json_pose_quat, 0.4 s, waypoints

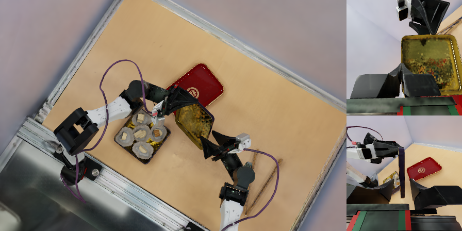R 341 -91 236, 50 87 -4, 76 -45 -47, 51. L 409 18 267, 12 -98 13, -59 -18 -79, 2. Camera 183 -42 1485, 12 8 -99, 52 -85 0
{"right": {"position": [0.341, -0.091, 0.236], "rotation": [0.482, -0.693, -0.201, -0.497], "gripper": 0.051}, "left": {"position": [0.409, 0.018, 0.267], "rotation": [0.195, 0.249, -0.609, 0.727], "gripper": 0.002}}

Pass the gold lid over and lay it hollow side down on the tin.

{"right": {"position": [0.341, -0.091, 0.237], "rotation": [0.483, -0.691, -0.201, -0.499], "gripper": 0.012}, "left": {"gripper": 0.000}}
